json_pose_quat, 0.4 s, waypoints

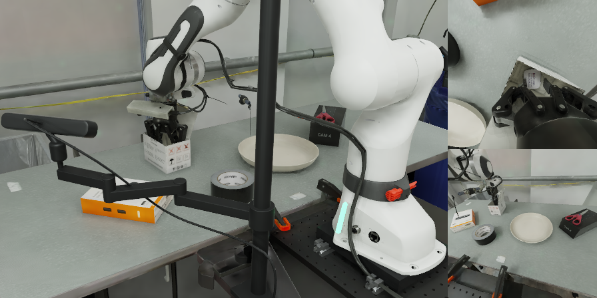R 644 131 40, 0 -1 -100, 87 49 0, 47. Camera -486 691 601, 76 -51 -41, -56 -83 0
{"arm": {"position": [0.644, 0.131, 0.040], "rotation": [0.002, 0.506, 0.862, -0.003], "gripper": 0.047}}

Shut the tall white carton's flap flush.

{"arm": {"position": [0.638, 0.130, 0.089], "rotation": [0.002, 0.504, 0.864, -0.001], "gripper": 0.046}}
